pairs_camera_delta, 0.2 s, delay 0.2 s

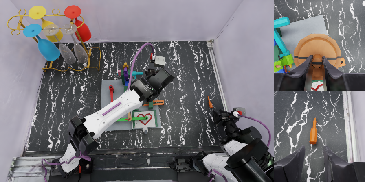R 442 108 800, -8 -81 58, 100 -9 1, 34. L 78 -41 732, 13 -39 91, 98 17 -7, 16. Camera 839, 1 -37 -93

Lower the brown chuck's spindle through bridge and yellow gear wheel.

R: position x=+0 y=+0 z=+0 rotation rx=-0.1 ry=+0.1 rz=+0.0 grip=+1 | L: position x=+0 y=+4 z=+13 rotation rx=+0.7 ry=+0.1 rz=+0.0 grip=-16
